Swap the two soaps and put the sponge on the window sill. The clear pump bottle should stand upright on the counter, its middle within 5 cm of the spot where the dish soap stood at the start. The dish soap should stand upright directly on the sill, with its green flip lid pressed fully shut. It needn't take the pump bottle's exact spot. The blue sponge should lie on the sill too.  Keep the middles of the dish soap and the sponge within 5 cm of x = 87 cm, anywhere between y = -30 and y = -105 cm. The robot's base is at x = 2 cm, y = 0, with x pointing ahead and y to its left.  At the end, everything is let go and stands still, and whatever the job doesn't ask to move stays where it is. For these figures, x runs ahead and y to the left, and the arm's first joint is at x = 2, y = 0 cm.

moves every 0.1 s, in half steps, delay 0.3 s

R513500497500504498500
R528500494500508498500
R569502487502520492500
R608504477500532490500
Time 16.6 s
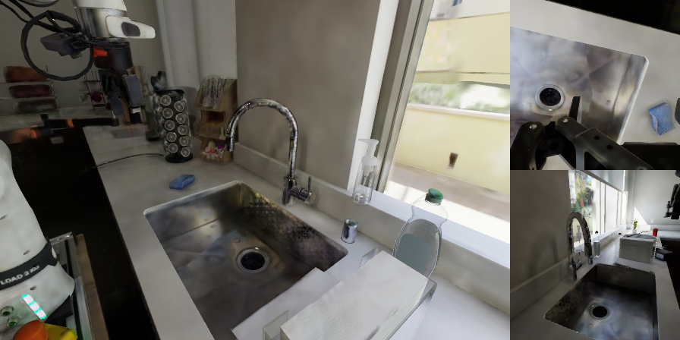C524 R424532391496600509424491564089e339478305

R651508468499544485500
R676510463499554485500
R691510462500558484500
R699506462500560484500
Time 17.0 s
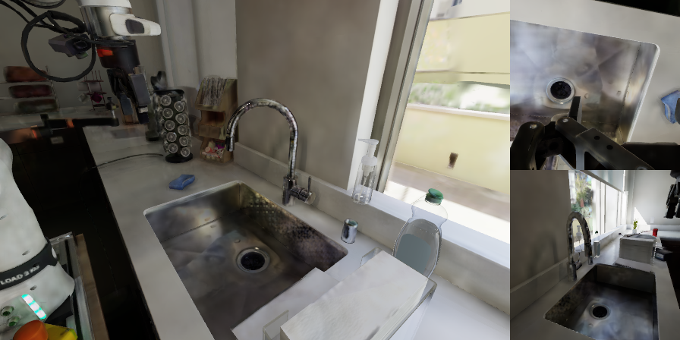C524 R432532390502599511430493571089e339477307

R703504463498560483500
R705504463498560483500
R709506462500556484500
R713510463500554482500
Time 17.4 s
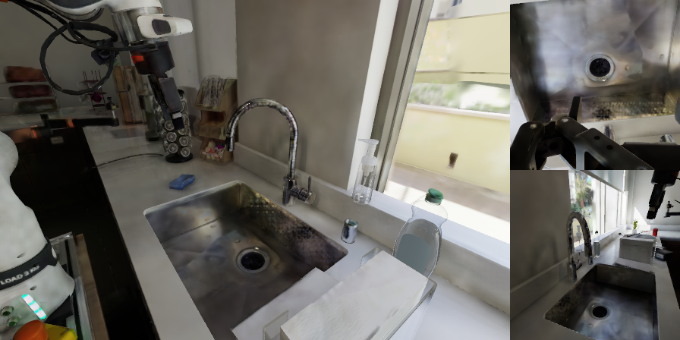C524 R458534384515598511452498587089e343470318

R718514460500548482500
R720518461500542480500
R720522461501536478500
R722524461501530476500
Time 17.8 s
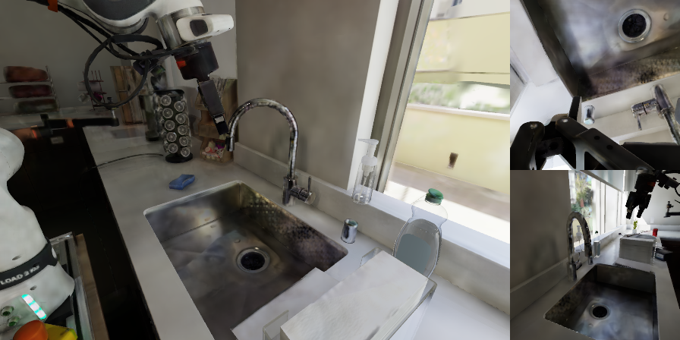C524 R486535378529596507477500597089e356462329

R722528459502524474500
R722530459500518473500
R722534459500512471500
R724536460498506471500
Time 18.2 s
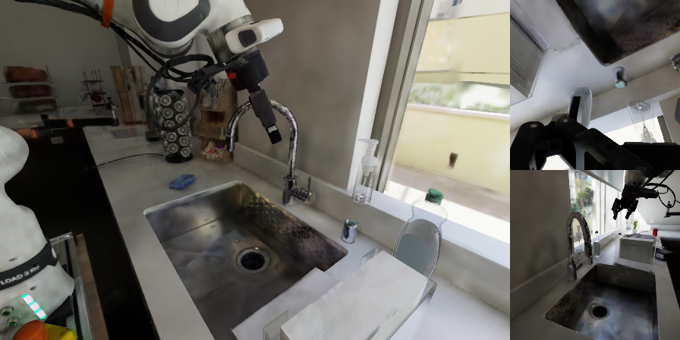C524 R515538373542591503494499600089e375458339

R724540461499500469500
R726542462497494467500
R708542466497490469500
R693540469496488470500
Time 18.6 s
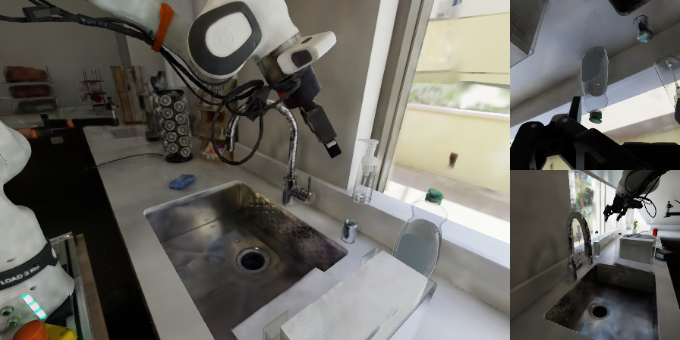C524 R544542367555583502500498600089e397461345

R652530480497488477500
R618518487498490481500
R577504495499494487500
R549494501499496494500
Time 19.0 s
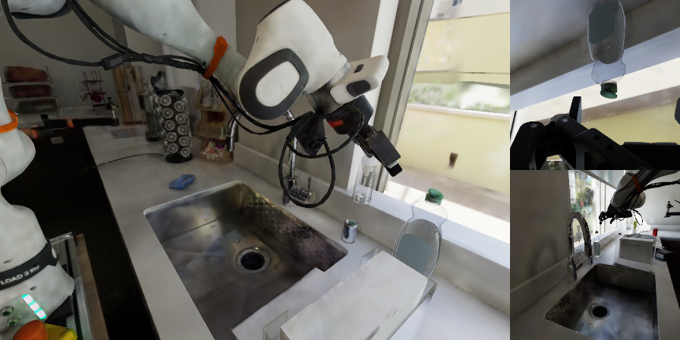C524 R570549361567574503496499600089e417469349

R532490503
R524490503
R518494502
R516498500
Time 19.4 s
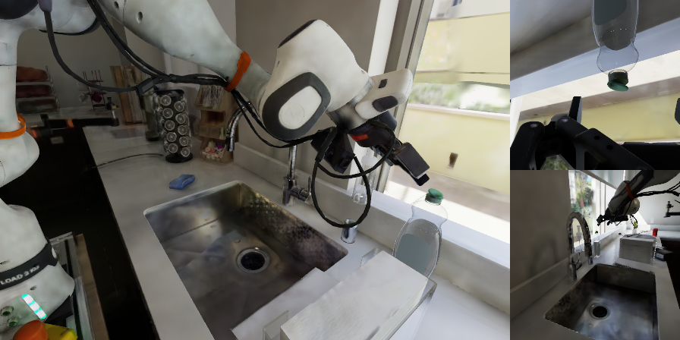C524 R580551360571570504494500600089e426475349

R515502499
R511504498
R506504499
hold
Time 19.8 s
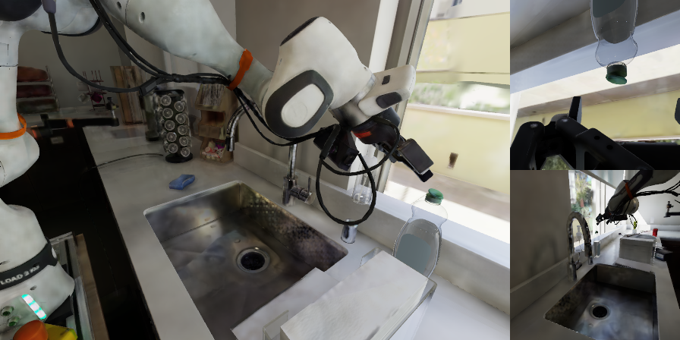C524 R581550360572570505493500600089e427475349

hold
R496498501
R496498501
R496498501
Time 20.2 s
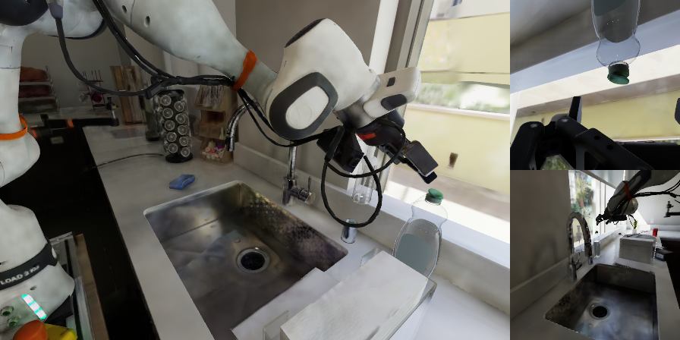C524 R583550360571570505493500600089e428476349

R496498501
R496498501
R496498501
R496498501
R506508501501500496500
R514518501
R538540504501500488500
R560562505502500482500
R583578506501500476500
R595588507502500474500
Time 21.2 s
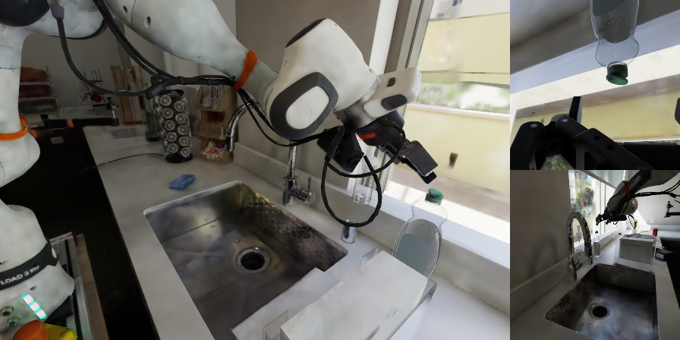C524 R583551360571570505493500600089e429477349

R587574505501500476500
R577556503501500478500
R557526502502500484500
R541504501501500486500
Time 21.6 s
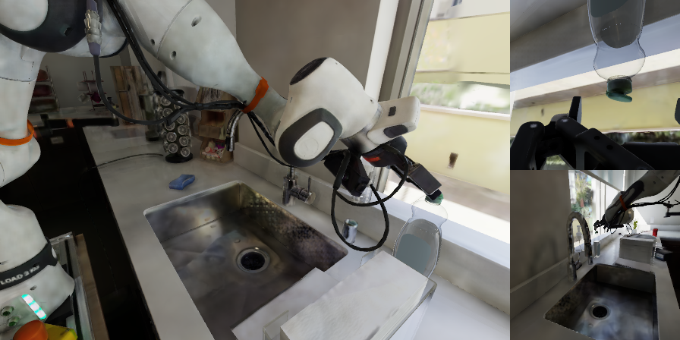C524 R590561361576564506492500600089e436485350

R526490502500500490500
R518488500500500492500
R514492501500498492500
R512496501499498494500
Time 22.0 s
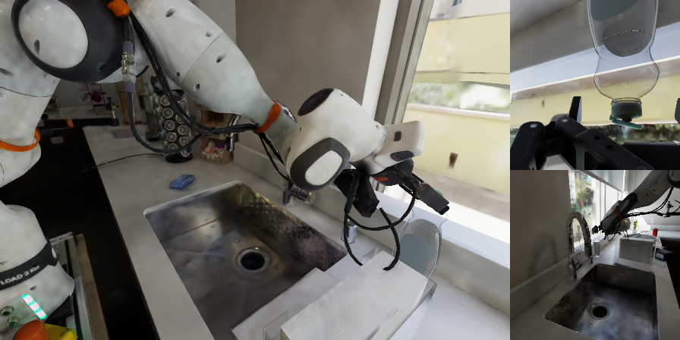C524 R597568362579561506493500600089e443493350

R510500500
R506502499
R504502501
hold
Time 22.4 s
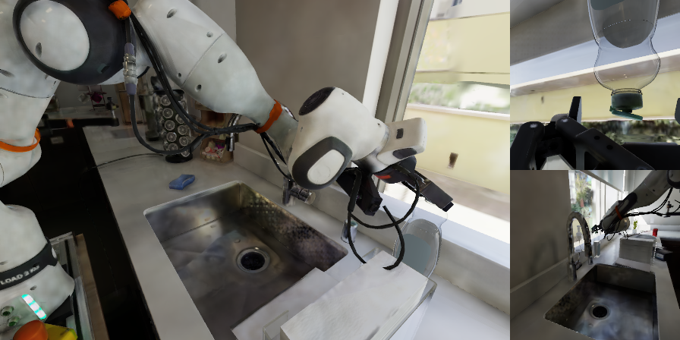C524 R598566362580559506492500600089e444493350

hold
hold
hold
hold
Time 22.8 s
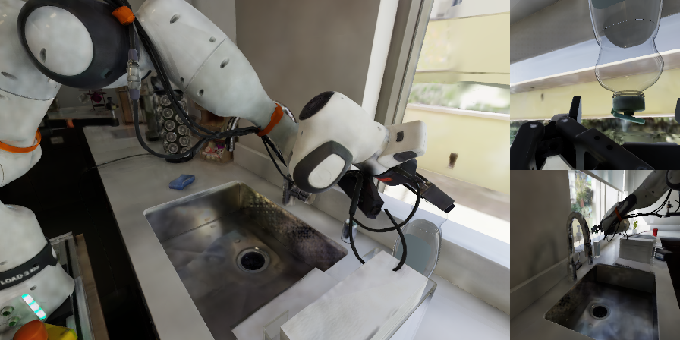C524 R599567362581558506492500600089e444494350

hold
hold
R498502500500500500460
R498502500500500500460
R498502500500500500460
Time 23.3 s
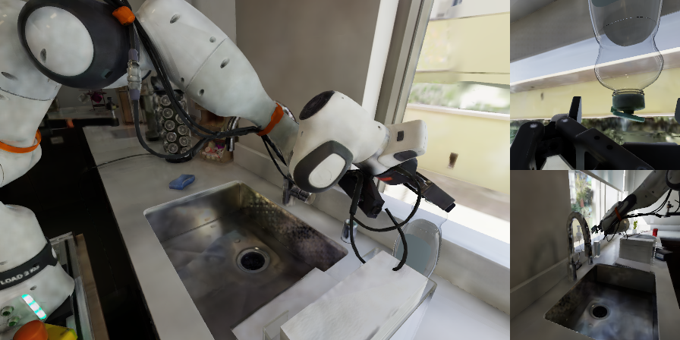C524 R599567362581558507492500600089e444495350

R498502500500500500460
R498502500500500500460
R498502500500500500460
R498502500500500500460
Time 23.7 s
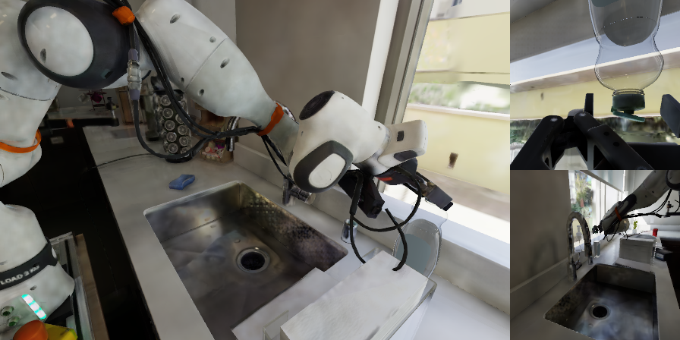C524 R599567362581558507492500600062e444495350

R498502500500500500462
R500502500500500500471
R498502500500500500473
R497488497500500500473
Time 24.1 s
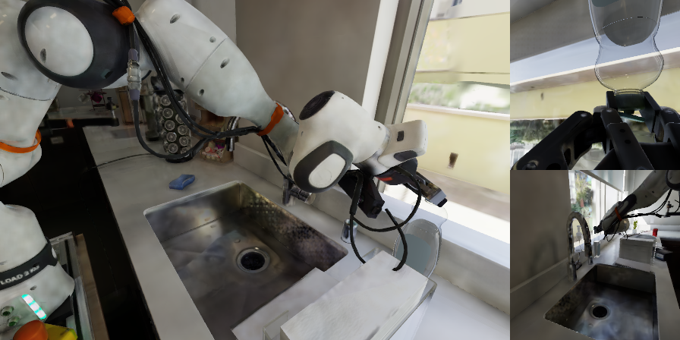C524 R599567362581558507492500600029e444494349

R497476497500500500473
R491436494
R486398491
R478348487
R470310485
R475312490
R480330498
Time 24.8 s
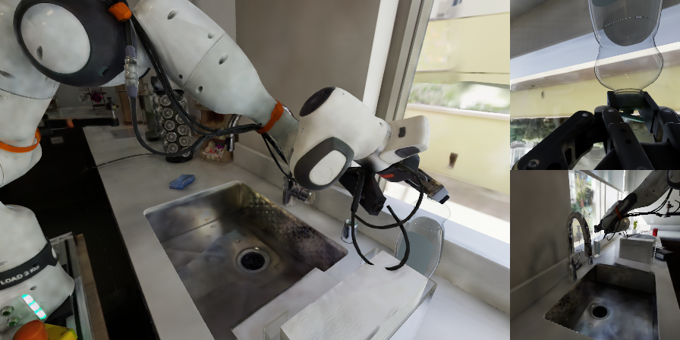C524 R599562361582557506492500600028e443493349

R509376516500494502490
R538412531500492500490
R572448545501490496490
R595468552501490494490
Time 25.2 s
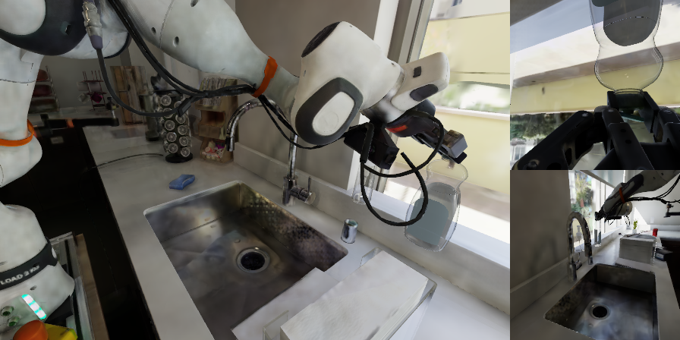C524 R598539360582557507492500600028e436484348

R611480553502490492490
R617482553502490492490
R608480547502490490490
R598476540500492490490
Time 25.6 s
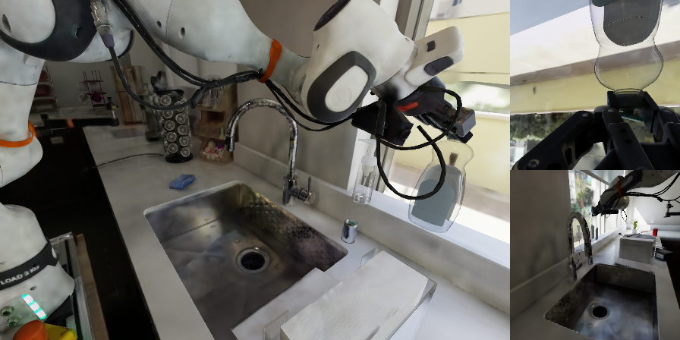C524 R603533366581557511487500599028e439487348

R574488529500494490490
R551504521500496490490
R529508517500496492490
R515506516501496494490
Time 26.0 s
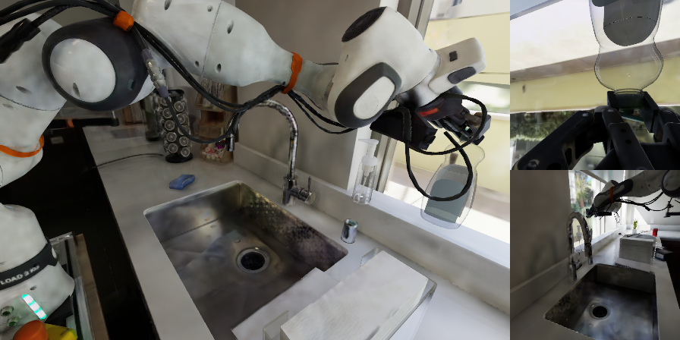C524 R615536372581557514483500599028e449502350

R508492512502498492490
R500494510
R495498511
R493504511
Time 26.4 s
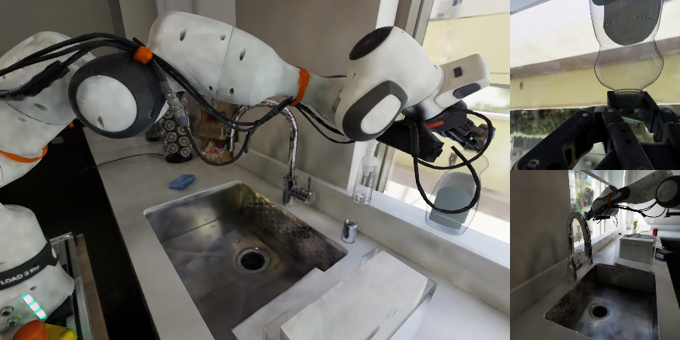C524 R619541372582555515482500598028e452510350

R492504510
R492504510
R490504510500498502533
R490504510499498504533
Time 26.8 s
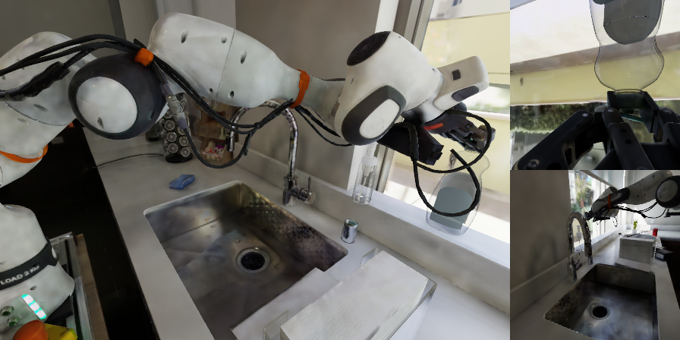C524 R619541372583553515482500598027e452510350

R490504510499498504533
R492500510500498502524
R492496510500498502515
R492494508500498502506
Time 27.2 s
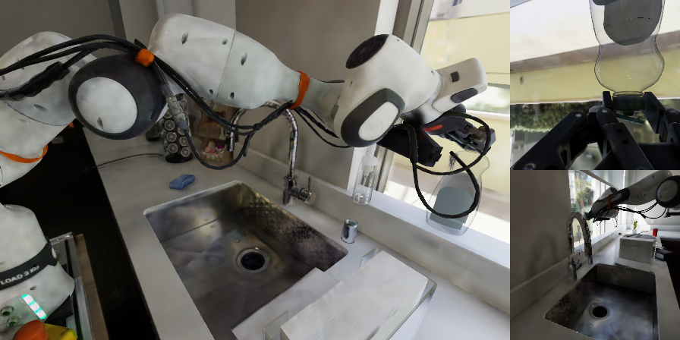C524 R619541372584553515482500598040e452510350

R494494507
R495496503
R498500502
hold
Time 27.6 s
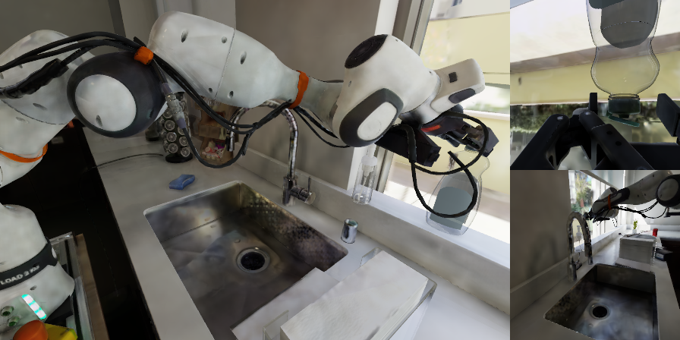C524 R619541373583553516481500598060e452509350

R500504500
R502504500
hold
R500488500
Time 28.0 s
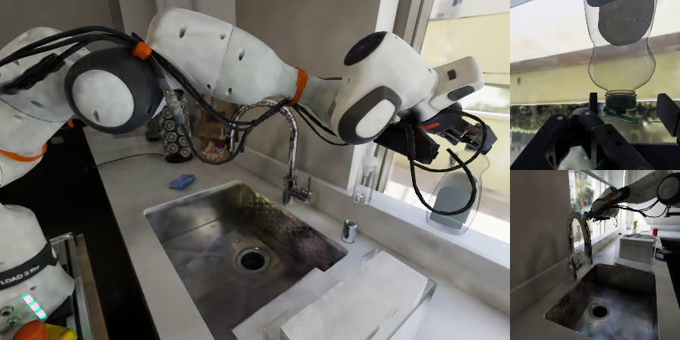C524 R618541374583553516481500598060e451508350

R498474502
R495454503498502500494
R491436504496502501494
R489444504489502502477
R489456504485502503482
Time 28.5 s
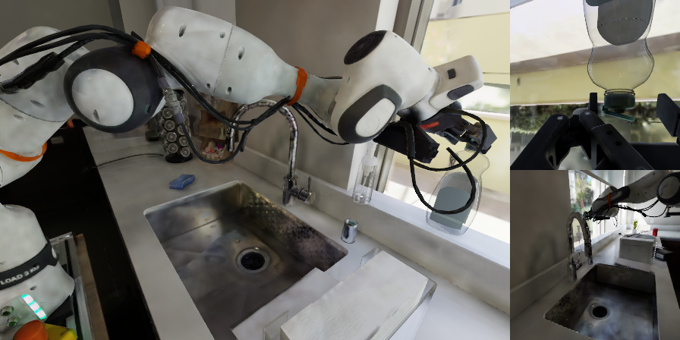C524 R618540374583553516481500598059e451507350

R491474502481504502465
R491486502479504503474
R494492501477504503468
R494492499479504503477
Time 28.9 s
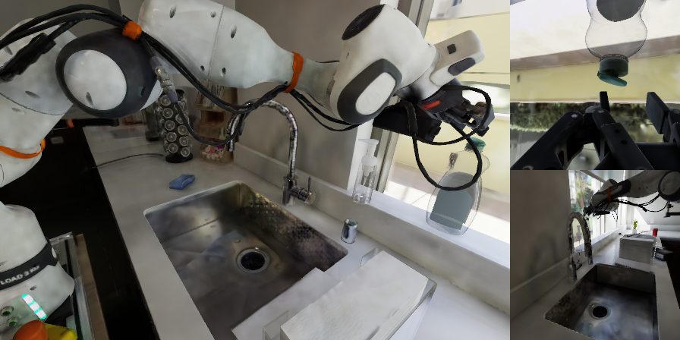C524 R616531375583554515479505598037e449503352

R497492497485506501486
R499494494492506500500
R501496494496506499500
R502500492
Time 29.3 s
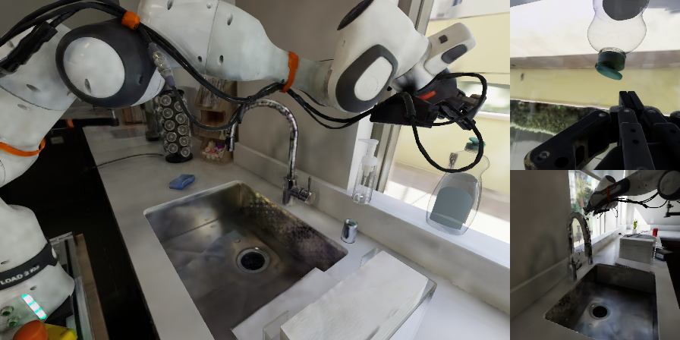C524 R615530376582557509479515597002e448502354

R502500492
R501500494
hold
hold
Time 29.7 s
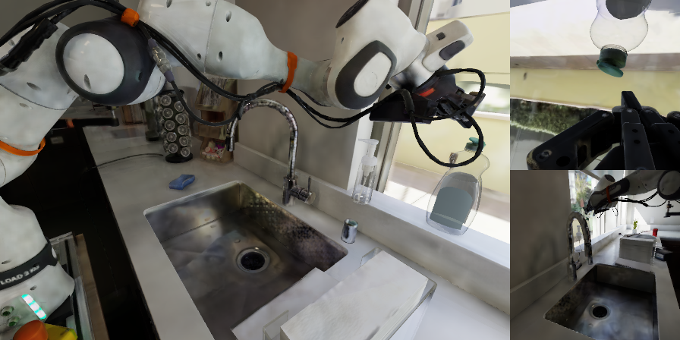C524 R615529376582557507480517596000e448501355

hold
hold
hold
hold
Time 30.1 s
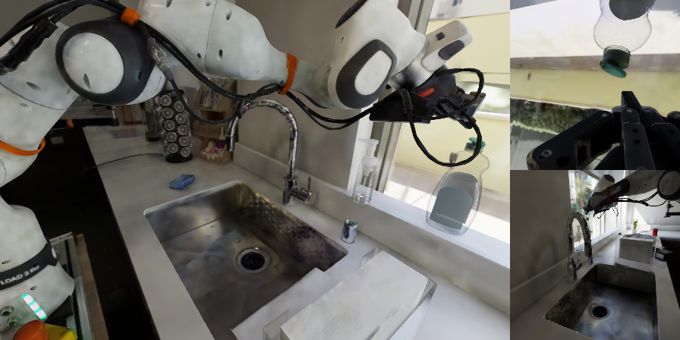C524 R615529376582557505482518597000e448501355

R507500495500498498500
R514500491501498496500
R514510491
R514520491
R513526495501498494500
R513530499501496494500
R512530501501496494500
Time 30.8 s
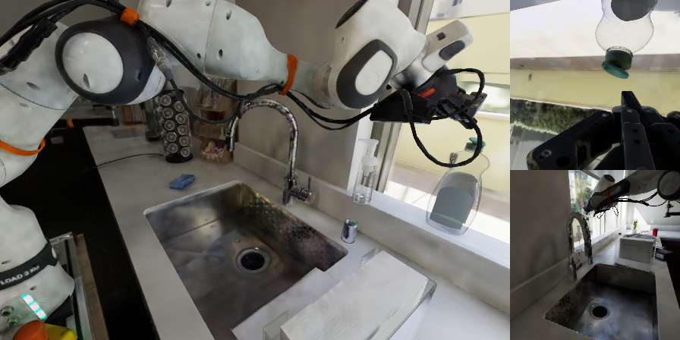C524 R615530375582557505482518597000e448502355

R510528500501496494500
R510524500501496494500
R508524500501498494500
R508520500501498494500
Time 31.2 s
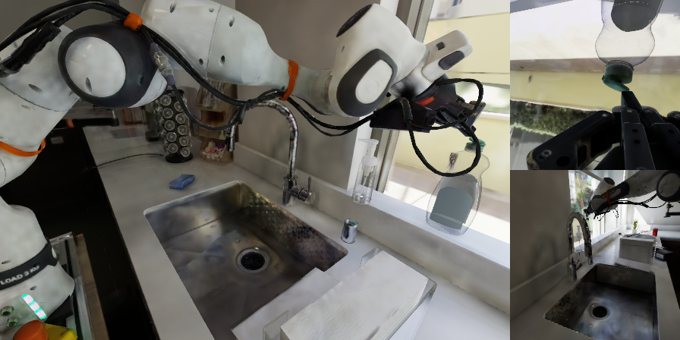C524 R615534374582557505482518597000e448503355

R508516500501498494500
R509514498501498494500
R509514498
R509504498
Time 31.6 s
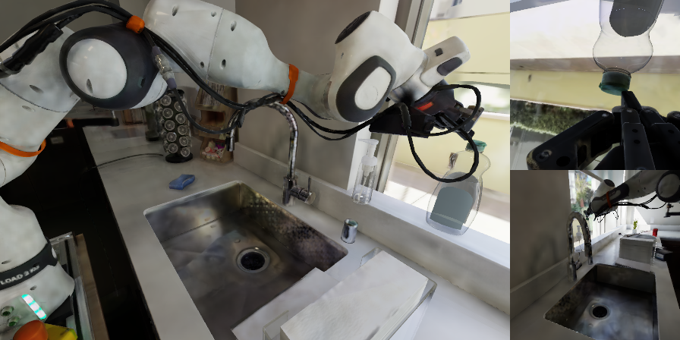C524 R615535374582557505482518597000e449503355

R507494497
R505472497
R505448497
R505440497
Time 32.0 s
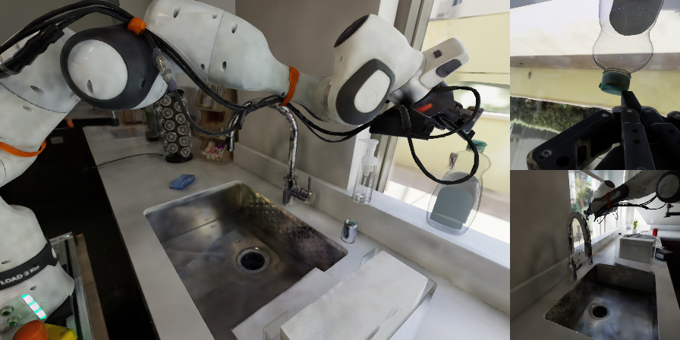C524 R616535375583555505482518597000e449503355

R503438497
R500454500
R500470500
R500480502
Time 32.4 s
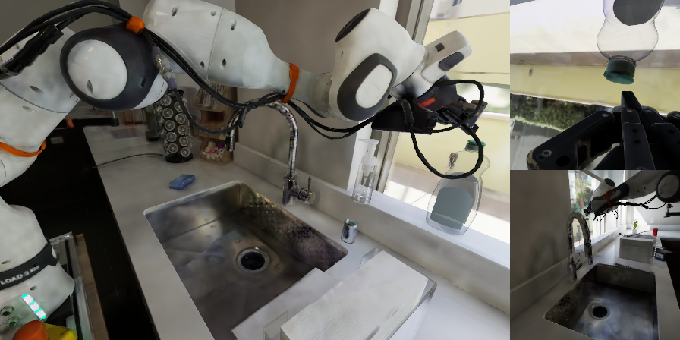C524 R616531374584554505482518597000e449503355

R500486502
R500486502
R500486502
R500486502
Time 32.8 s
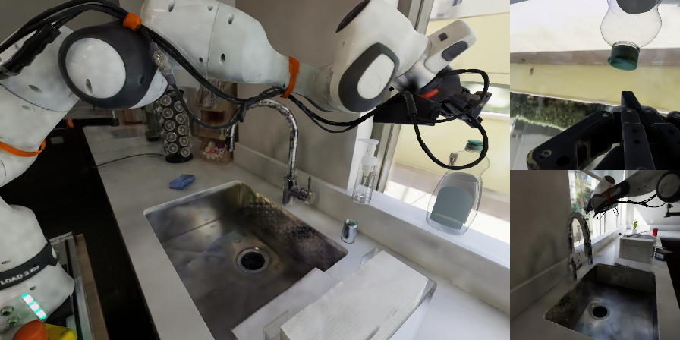C524 R617528374584554505483518597000e449503355

R500490502
R500494502
hold
hold
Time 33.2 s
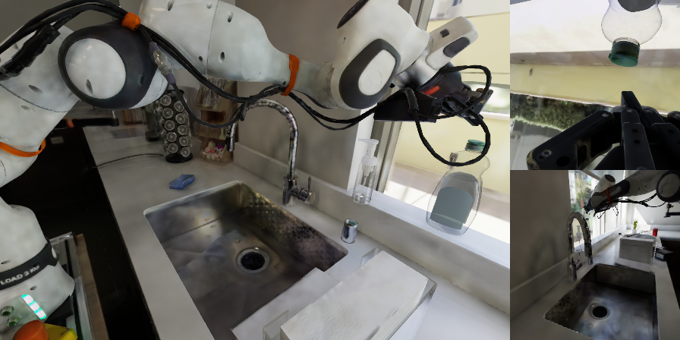C524 R617527374584554505482518597000e449503354

hold
hold
hold
R484502498501500504514
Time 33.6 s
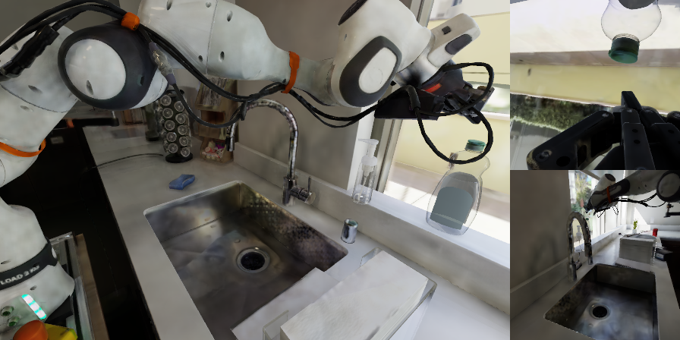C524 R616526374584555506481518597000e449503354

R469502499504498509505
R425504498507496522516
R384504495513496534508
R343510504514494538529
R315516514516494538520
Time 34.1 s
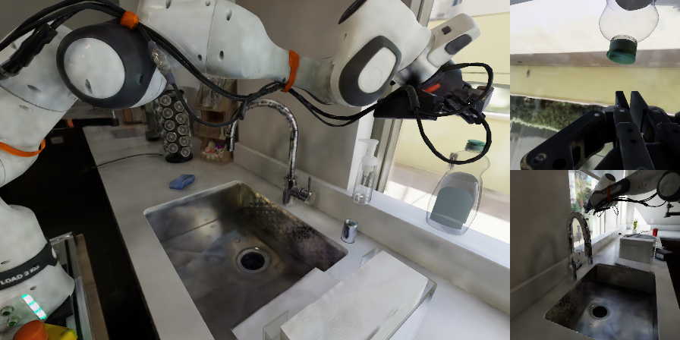C524 R616527374583556507481516597010e447501354

R307540541514494528535
R308564560511494517528
R323584580508496502535
R337596589506498491526
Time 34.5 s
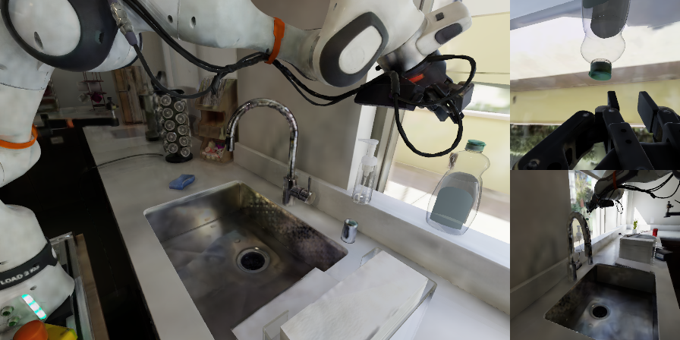C524 R601526376573567515476505597031e438487351

R352596586505500485531
R363590580506502483522
R390564551503504484518
R415542530505504489509
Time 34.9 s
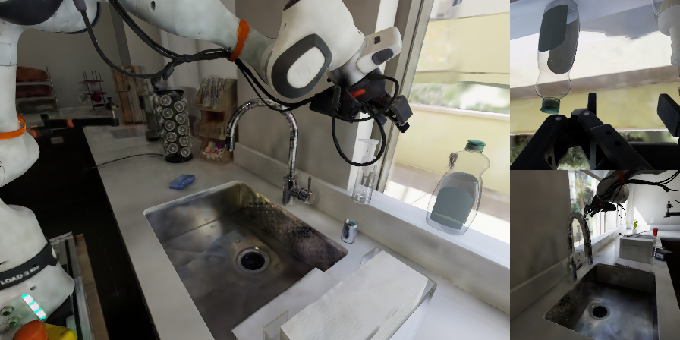C524 R580536391571567521472500596067e425474352

R443516506504506493500
R465500490503506495500
R477492483503504497500
R483492484
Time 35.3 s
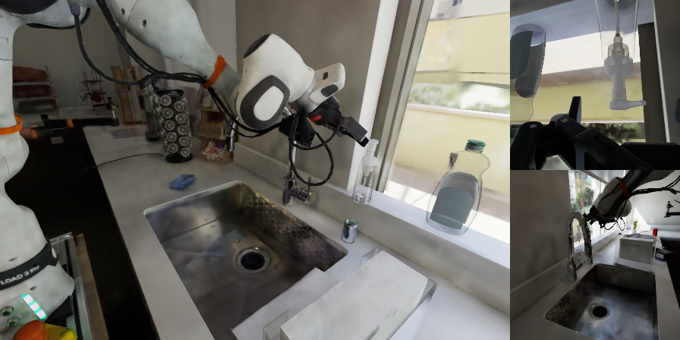C524 R567547402575562522471501596089e419472358

R485494486
R484498488
R486498491
R489500493
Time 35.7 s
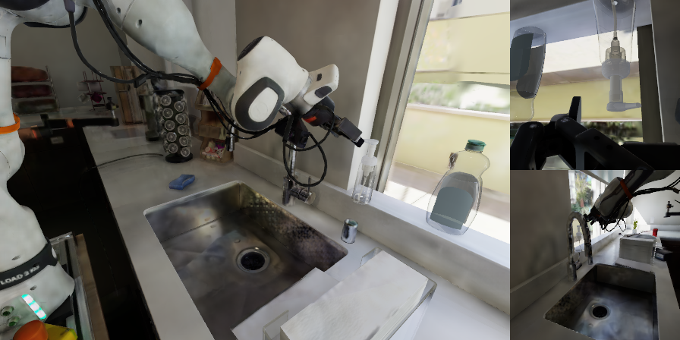C524 R565547402576562522472501596089e418471358

R495498495
hold
hold
hold
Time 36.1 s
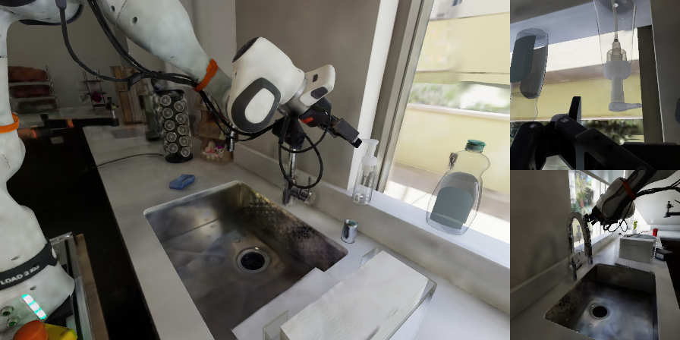C524 R563547401576561522472500596089e416470358

R503502503
R503502503
R503502503
R503502503
R503502503
R503502503
R503502503
R511508507500500500493
R521514509500500500493
R539530517500500500480
R558542523500500498486
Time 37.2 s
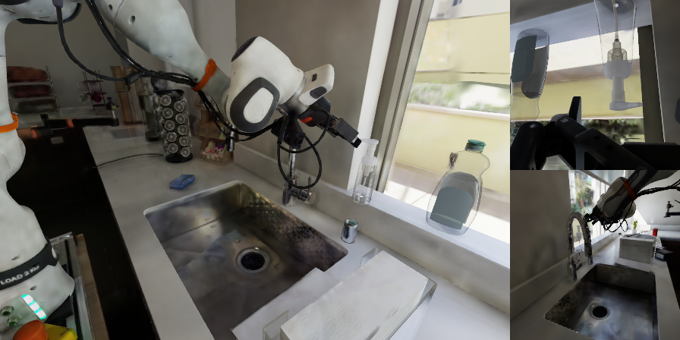C524 R563546400576561522473500596088e416470357

R576552527500502498481
R588558528500502498491
R592558527500502498493
R595556525
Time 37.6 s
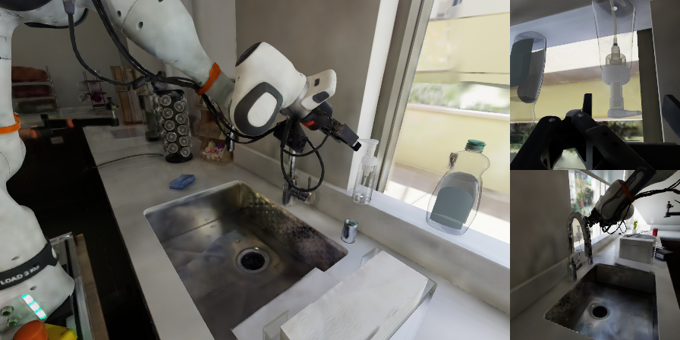C524 R565550402576561522472500596069e419472359

R584546521
R572534518
R552520514
R537506510
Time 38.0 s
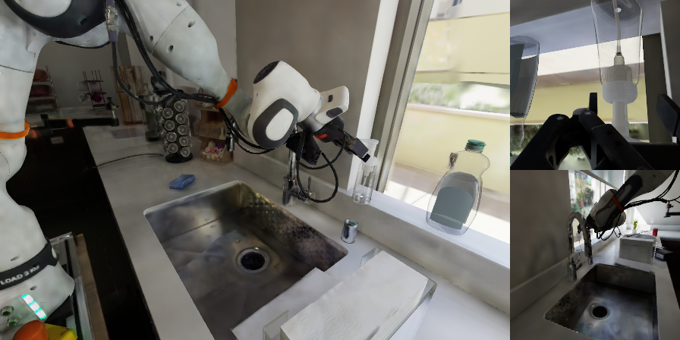C524 R574559405576562521472501596060e428480362

R525498508
R519496506
R515498505
R513500505
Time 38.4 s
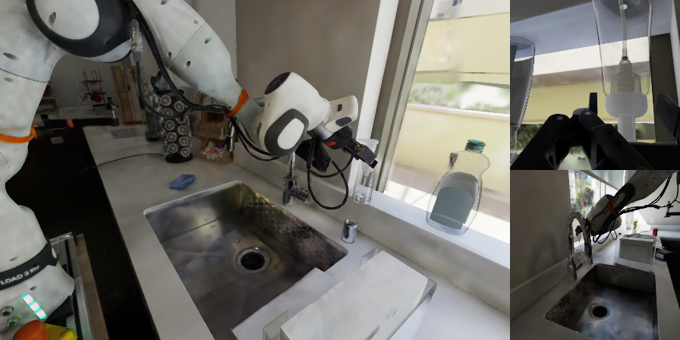C524 R580563406576561521473501596060e434485364

R512502503
R508504502
R504502501
hold
